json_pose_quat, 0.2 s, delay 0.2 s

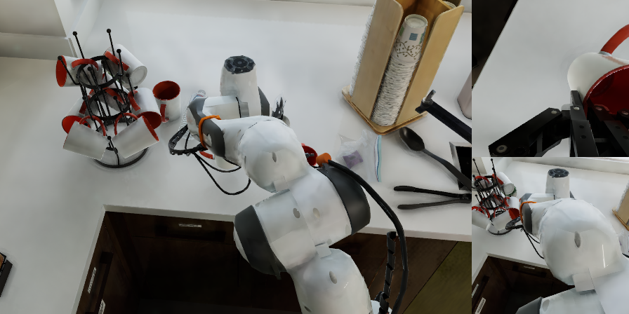R 552 -335 155, 7 -2 -100, 89 -45 7, 5. Camera 19 321 1245, 37 -47 -80, -78 -62 0
{"arm": {"position": [0.552, -0.335, 0.155], "rotation": [0.028, 0.850, 0.526, 0.025], "gripper": 0.005}}

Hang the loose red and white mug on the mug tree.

{"arm": {"position": [0.545, -0.332, 0.219], "rotation": [0.027, 0.855, 0.518, 0.015], "gripper": 0.000}}
